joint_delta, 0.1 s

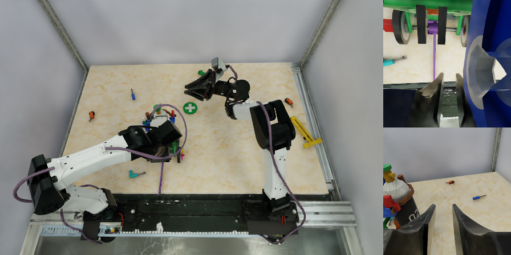R joints 20 121 71 83 -63 37, 414 -1 241, 8 96 26, 99 -5 -13, 23. L joints -58 77 64 -58 -19 -56, 175 88 139, 43 -8 -90, 1 -100 9, 18. Camera -158 -46 946, 49 4 -87, 1 -100 -4

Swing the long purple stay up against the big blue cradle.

R500500500500500500499 L503540468508552496501
